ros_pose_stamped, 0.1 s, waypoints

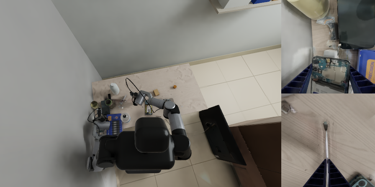R 411 40 26, 18 17 -97, 69 -72 0, 6. L 236 419 54, 36 32 -87, 15 -95 -29, 71. Camera 65 31 1279, 33 -2 -94, -2 -100 1
right_pose: {position: {x: 0.4113, y: 0.0401, z: 0.0265}, orientation: {x: -0.921, y: -0.371, z: -0.114, w: 0.046}}
right_gripper: {position: 0.0061}
left_pose: {position: {x: 0.2359, y: 0.4188, z: 0.0536}, orientation: {x: -0.967, y: -0.048, z: -0.195, w: 0.158}}
left_gripper: {position: 0.0711}

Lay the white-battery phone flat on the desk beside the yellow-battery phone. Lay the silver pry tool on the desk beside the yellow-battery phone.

right_pose: {position: {x: 0.4028, y: 0.0022, z: 0.0387}, orientation: {x: -0.940, y: -0.319, z: -0.116, w: 0.037}}
right_gripper: {position: 0.0000}
left_pose: {position: {x: 0.2536, y: 0.4007, z: 0.0887}, orientation: {x: -0.964, y: -0.079, z: -0.210, w: 0.144}}
left_gripper: {position: 0.0596}
